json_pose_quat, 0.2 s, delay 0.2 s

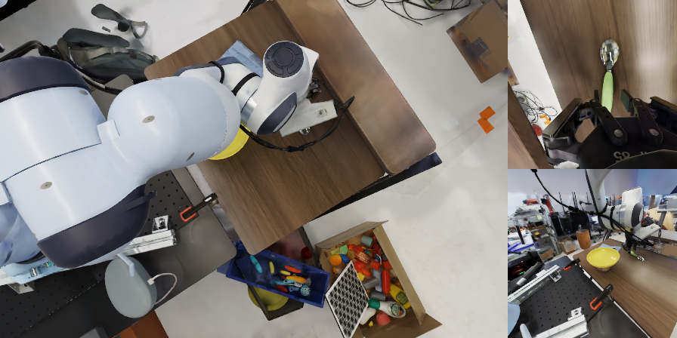R 685 -6 34, 21 0 -98, -96 21 -20, 42. Camera 429 -213 906, 7 12 -99, 86 -52 0
{"arm": {"position": [0.685, -0.006, 0.034], "rotation": [0.081, -0.626, 0.772, -0.067], "gripper": 0.042}}

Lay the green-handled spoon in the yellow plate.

{"arm": {"position": [0.691, -0.007, 0.020], "rotation": [0.083, -0.628, 0.770, -0.068]}}
